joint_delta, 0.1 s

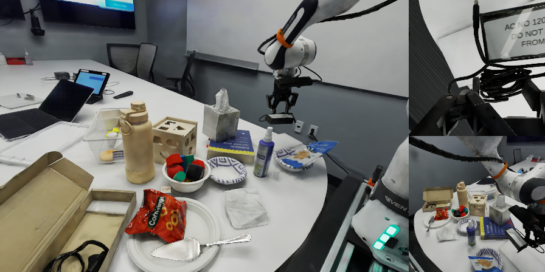R joints -16 19 -18 -120 -2 138 7, 465 -337 144, -10 -10 -99, 62 77 -14, 55. Camera 75 565 446, 63 -65 -43, -70 -71 6

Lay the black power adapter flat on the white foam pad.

R481564503535519537477460
